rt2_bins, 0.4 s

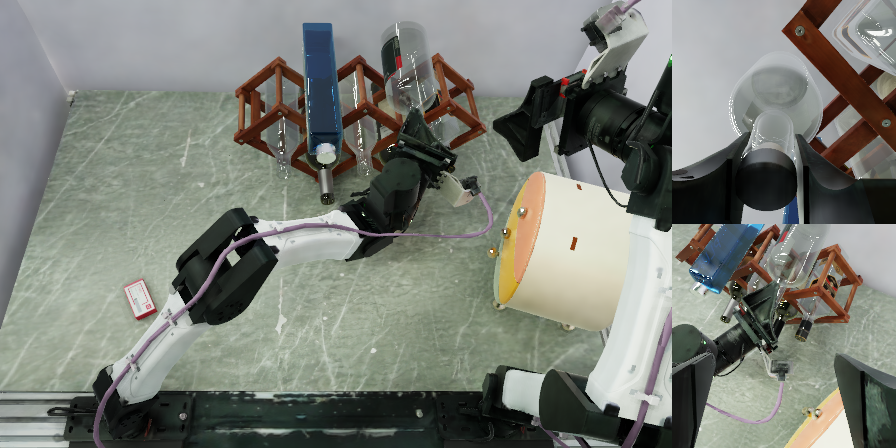R 287 -271 453, 83 45 -32, 47 -88 -1, 86. L 447 -170 245, 90 -43 7, 10 6 -99, 30. Camera -180 -4 949, 51 -3 -86, -1 -100 3

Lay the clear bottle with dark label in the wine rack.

0 128 128 128 128 128 128 0 128 128 123 128 128 128 255
